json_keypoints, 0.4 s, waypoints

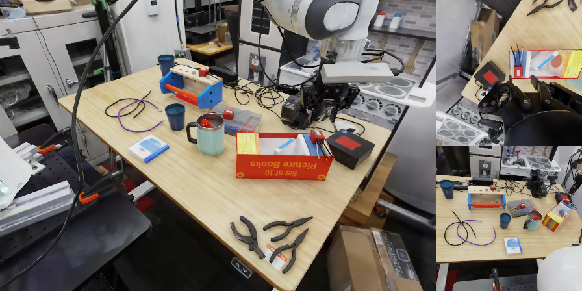R 663 -422 171, 1 -1 -100, -63 78 -2, 54. Camera 55 -589 533, 58 52 -63, 66 -75 -1
{"arm": {"points": [662.3, -419.9, 291.0, 686.6, -450.5, 171.6, 640.1, -392.6, 170.4]}}

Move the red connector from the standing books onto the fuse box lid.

{"arm": {"points": [660.3, -423.1, 237.5, 686.3, -452.0, 118.1, 638.0, -396.2, 116.9]}}
